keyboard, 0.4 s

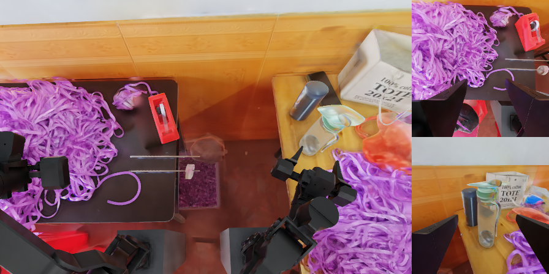R 273 632 189, 42 16 89, 91 0 -43, 86. L -368 556 146, -1 90 44, 100 -1 5, 56. Camera 815, -1 93 36, 100 1 0

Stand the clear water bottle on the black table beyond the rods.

R> d19 f32 w20 i1 e1 l1
